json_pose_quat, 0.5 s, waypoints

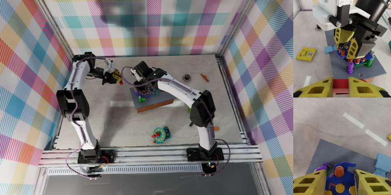R 371 53 170, 43 33 -84, 60 -80 -1, 33. L 381 163 237, 2 -91 -41, -100 -2 0, 16. Camera -162 21 959, 49 -1 -87, -2 -100 -1
{"right": {"position": [0.371, 0.053, 0.170], "rotation": [0.092, -0.910, -0.305, -0.264], "gripper": 0.033}, "left": {"position": [0.381, 0.163, 0.237], "rotation": [0.382, 0.598, -0.588, 0.389], "gripper": 0.016}}

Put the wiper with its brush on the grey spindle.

{"right": {"position": [0.378, 0.057, 0.173], "rotation": [0.089, -0.915, -0.268, -0.288], "gripper": 0.034}, "left": {"rotation": [0.382, 0.599, -0.587, 0.388], "gripper": 0.000}}
